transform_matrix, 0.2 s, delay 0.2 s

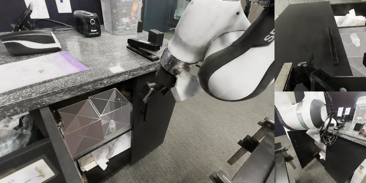R 641 62 -116, 33 0 -95, 1 100 1, 88. Camera 359 343 207, 65 -46 -61, -54 -84 6
matrix: -0.945 0.006 0.326 0.641 0.008 1.000 0.004 0.062 -0.326 0.006 -0.945 -0.116; gripper: 0.088

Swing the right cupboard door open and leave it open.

matrix: -0.937 -0.007 0.350 0.658 -0.007 1.000 0.001 0.061 -0.350 -0.001 -0.937 -0.134
